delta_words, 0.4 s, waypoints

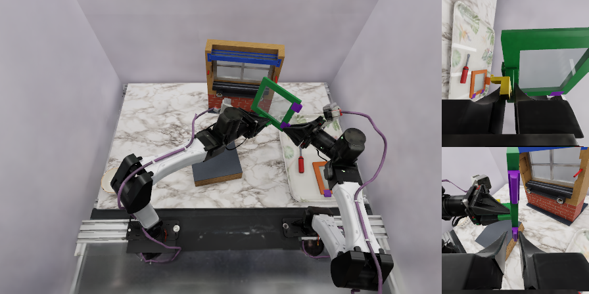R 236 650 447, -69 -1 72, 69 30 66, 17. L 158 667 488, 68 27 69, 20 -96 18, 12. Camera 949, 0 87 50, 100 0 0

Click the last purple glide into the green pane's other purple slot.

R right 1 away 1 tipaway 0 close 17 L right 3 near 3 cw 1 close 12
